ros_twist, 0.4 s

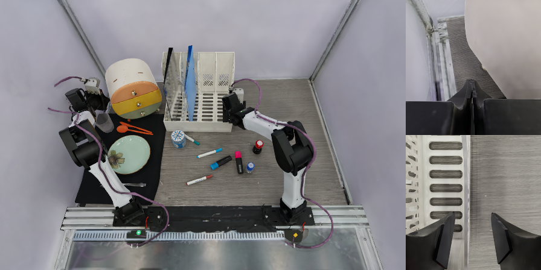R 456 -109 66, 72 -3 -69, -3 -100 2, 50. L 550 514 105, 91 -18 -37, -19 -98 2, 0. Camera -160 8 963, 50 3 -87, 0 -100 -3

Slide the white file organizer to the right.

right_twist: {linear: {x: -0.002, y: -0.002, z: -0.003}, angular: {x: -0.01, y: 0.01, z: -0.01}}
right_gripper: {position: 0.046}
left_twist: {linear: {x: 0.000, y: 0.000, z: 0.000}, angular: {x: 0.00, y: 0.00, z: 0.00}}
left_gripper: {position: 0.000}
